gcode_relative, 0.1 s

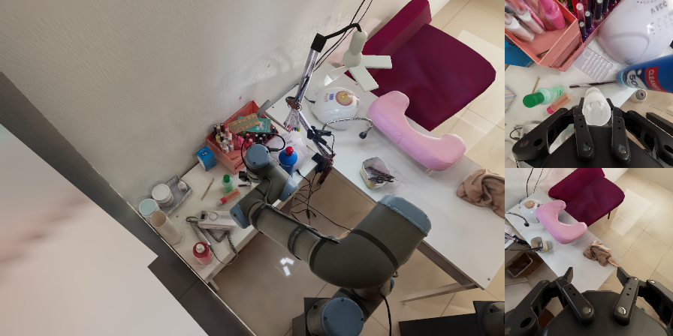R 379 -365 417, 47 0 -89, -1 -100 0, 87. L 496 558 105, 18 -1 -98, -4 -100 0, 47. Camera -54 558 1281, 46 2 -89, 2 -100 -1

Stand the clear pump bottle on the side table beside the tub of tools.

T2 G91 G1 X0.0 Y0.3 Z3.3 A0.0 B0.0 C0.0 S7.1
